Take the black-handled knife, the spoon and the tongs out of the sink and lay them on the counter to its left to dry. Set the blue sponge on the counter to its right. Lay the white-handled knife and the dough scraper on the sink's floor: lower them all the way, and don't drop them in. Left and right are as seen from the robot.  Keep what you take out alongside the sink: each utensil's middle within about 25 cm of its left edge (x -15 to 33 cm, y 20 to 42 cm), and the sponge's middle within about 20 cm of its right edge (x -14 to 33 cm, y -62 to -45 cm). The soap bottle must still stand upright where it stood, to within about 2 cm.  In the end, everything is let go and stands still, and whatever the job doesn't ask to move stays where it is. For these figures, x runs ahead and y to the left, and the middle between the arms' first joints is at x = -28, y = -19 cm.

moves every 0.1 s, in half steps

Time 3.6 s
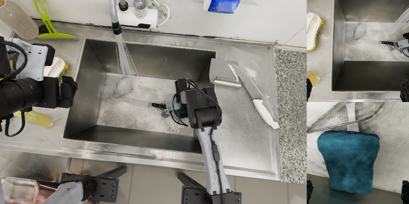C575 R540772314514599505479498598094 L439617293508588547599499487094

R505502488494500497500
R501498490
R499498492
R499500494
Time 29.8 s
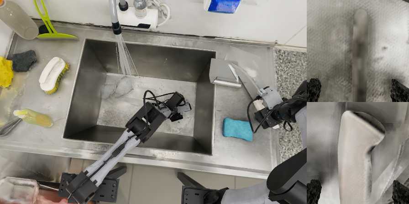C575 R606689289509599515588485546076 L534786314539590518527507404075

R495514507 L482526478491498509500
R495514507498502502500 L480526478491498509500
R495514507 L478528476491498509500
R495516507 L478526478493498509500
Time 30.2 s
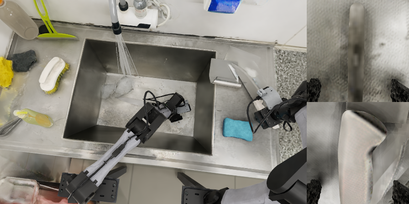C575 R606690289509599514588486546076 L534787313539591517527507404075

R493518507 L476530476491498509500
R492520505496502502500 L473534472491498509500
R492520505 L473534472491498509500
R492520505 L473534472491498509500
R492520505 L473534472491498509500
R492520505 L473534472491498509500
R492520505 L473534472491498509500
R492520505 L473534472491498509500
R492520505 L471532472491498511500
R492520505 L469532473491498511500
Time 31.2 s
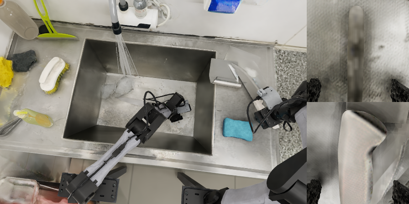C575 R606690289509599514588486546076 L534787313540590517526506404075

R492520505 L472530474493498511500
R492520505 L472530474493498511500
R496514502498502500474 L485518487495498509460
R500506500500502500474 L498504500499498506460
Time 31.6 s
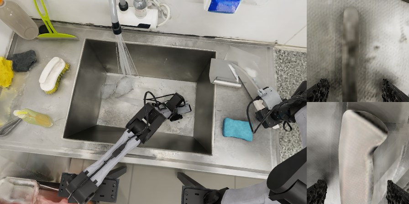C575 R606690289508599514588486546058 L535787311541590514525504403047

R500506502502502500460 L496502504501496506460
R500504502502502498460 L487502511503494508463
R498504504502500498461 L485502511503494508472
R496504504502500500465 L485502513503494508486
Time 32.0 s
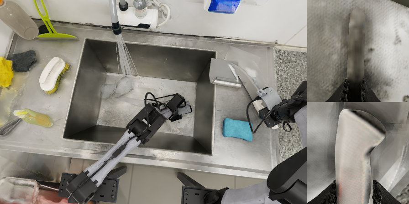C575 R606690289508599514588486546036 L536787311541590513525503403014

R496504504502500500465 L485502513503494508486
R496504504502500500465 L483502514503494510486
R496504504 L503460528506494503490
R498504502 L522416542512496497490
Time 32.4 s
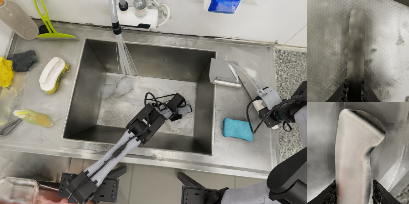C575 R606690289508599514588486546036 L535787311539591514525504403014

R494472499 L520376544512492495490
R489442493 L527340550515490491490
R485406491500500500490 L520300564520476482490
R485370491 L511276581526462474490
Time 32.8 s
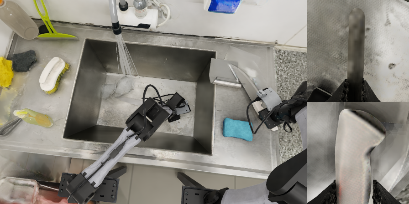C575 R605687287506599512588489546036 L529774308532594514530504405014

R475348510505500491490 L475270581527440469490
R460344522507500487490 L443274584529424467490
R403382535505494486490 L406286573527410469490
R356418547503488486490 L390294566528402471490
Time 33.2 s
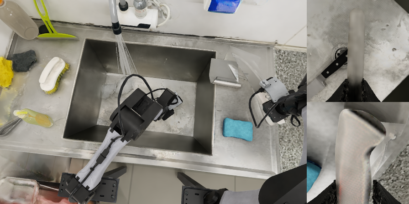C575 R597670293511598515585482549036 L513748309528592528561506421014

R324474550497484488490 L381300559528398471490
R316516547491486491490 L375304556528398471490
R323542540489488491490 L366310548528396473490
R332550548493488489490 L357316541526396478490
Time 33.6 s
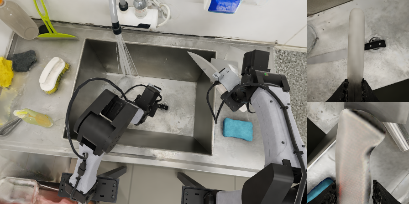C575 R564673301511599512574484565036 L491724312514588545591506460014

R339570557497486488490 L348324530524394480490
R342580571505482489490 L339336515518396482490
R363602587514478495490 L333346501515396485490
R381614603522476500490 L331354491513396487490
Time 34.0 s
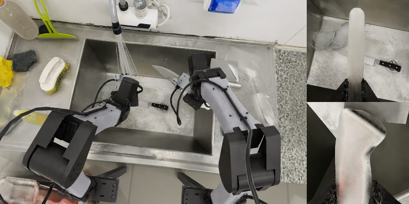C575 R537692304513599506562487578036 L468700315495584555599500511014

R417636608526474504490 L332360485511396489490
R442652608527472508490 L334364481509396491490
R467662599525470512490 L338376487505394493490
R476668591523468514490 L345382492504394496490
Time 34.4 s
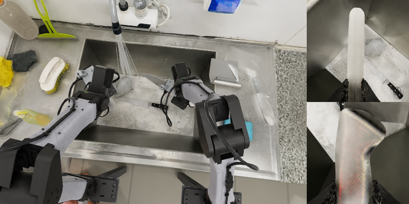C575 R530721311511599509552487584036 L443683315471584546581496559014

R488670585522470516490 L351386494504394496490
R498670589522472516490 L352388489501396494490
R506666588520476516490 L356404487497396494490
R510662583518480516490 L358422481493396493490
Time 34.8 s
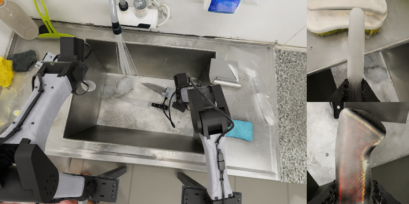C575 R533753316505599510544489589036 L420666321455585529540490591014

R513644575515486515490 L363438474489396491490
R514630567513492513490 L365442468489396491490
R511600557511496511490 L370452462491400489490
R505582552511496509490 L375460455491402489490
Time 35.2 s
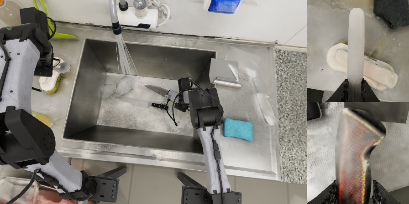C575 R537777321502599512543488590036 L397659324453588503489490599014

R498556540511496507490 L376482445493404487490
R493542535509496507490 L376500445497406484490
R490528527507496505490 L382542422496410482490
R490522527507496505490 L387570410496416480490
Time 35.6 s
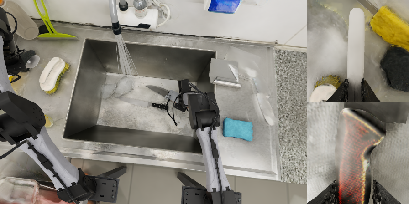C575 R537785324501599515543486589036 L373663319460590483445492583014

R492514523505496506490 L419594403490434479490
R494512519505496506490 L442600417490452483490
R495510509 L476592440493472487490
R496510502500498504490 L493588463495484490490
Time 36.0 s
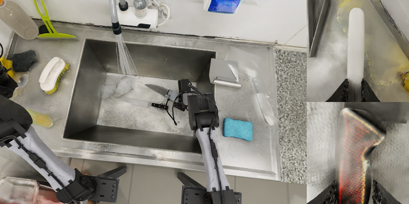C575 R537786325500599516543485589036 L362679304475591466425504566014

R498512496 L501572486501492494490
R497516494 L501558494504494498490
R499516492498498502490 L504542496504496498490
R499518490 L502530496
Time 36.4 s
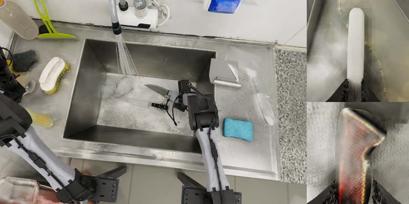C575 R537787325500599516543486589036 L363688302477590464425507566014

R501520488496498502490 L502520496
R501522484 L503518494502496498490
R501522484 L501510494
R501522484 L502506496
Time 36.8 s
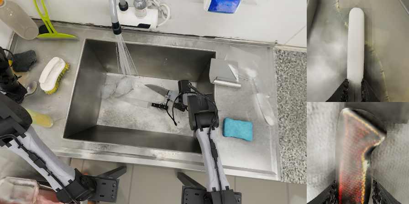C575 R537787325500599516543486589036 L363690302477590464425507566014

R501522484 L502506496
R501522484 L502506496
R501522484 L502506496
R501522484 L502506496
R500522482 L502506496
R500522482 L504506496
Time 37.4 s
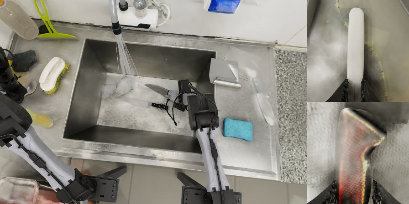C575 R537787325500599516543485589036 L363690302477590464424506565014

R500522482 L504506496
R500522482 L504506496
R500522480 L504506496
R499488508502498502490 L500490498504498498490
R497456538510498503490 L496476502504498500490
R497458536510498503533 L496476502504498500522
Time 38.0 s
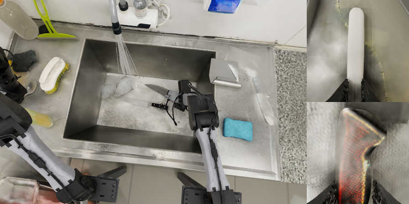C575 R537787325499599517543485589037 L363690302477591464424506565015

R497458534508498503533 L496476502504498500522
R495458539508498503528 L498478502504500500519
R495462533506498503500 L498478504
R493462535508498503500 L498478504
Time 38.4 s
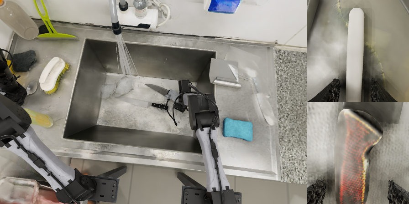C575 R537786326500598518543484589067 L363690302478591465423506564035

R493462535508498503500 L498478502
R493464535508498503500 L498482500
R495450533508498501500 L505460491498502500500
R498440520 L509434483496502498500
